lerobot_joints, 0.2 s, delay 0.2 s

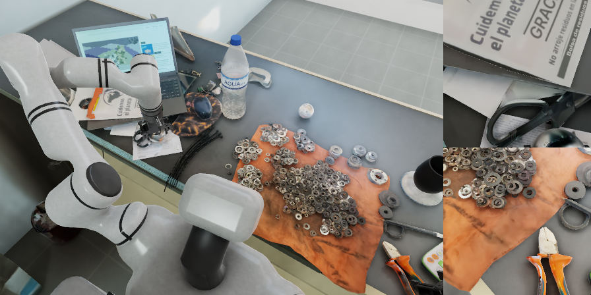R joints -11 54 -49 -96 -76 -106 138, 236 -396 74, 30 30 -91, 71 -70 0, 61. L joints -56 -32 136 112 91 79 -285, 318 383 25, 20 28 -94, 82 -57 0, 55. Camera -98 -88 711, 54 30 -79, 48 -88 -1
{"right_j1.pos": -11.2, "right_j2.pos": 54.4, "right_j3.pos": -48.7, "right_j4.pos": -96.2, "right_j5.pos": -75.5, "right_j6.pos": -106.1, "right_j7.pos": 138.3, "right_grip.pos": 98, "left_j1.pos": -55.8, "left_j2.pos": -31.6, "left_j3.pos": 136.5, "left_j4.pos": 112.0, "left_j5.pos": 90.8, "left_j6.pos": 79.1, "left_j7.pos": -284.6, "left_grip.pos": 88}

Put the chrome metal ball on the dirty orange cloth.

{"right_j1.pos": -11.2, "right_j2.pos": 54.4, "right_j3.pos": -48.7, "right_j4.pos": -96.2, "right_j5.pos": -75.5, "right_j6.pos": -106.1, "right_j7.pos": 138.3, "right_grip.pos": 100, "left_j1.pos": -56.9, "left_j2.pos": -30.5, "left_j3.pos": 135.8, "left_j4.pos": 111.5, "left_j5.pos": 89.0, "left_j6.pos": 80.2, "left_j7.pos": -283.6, "left_grip.pos": 22}
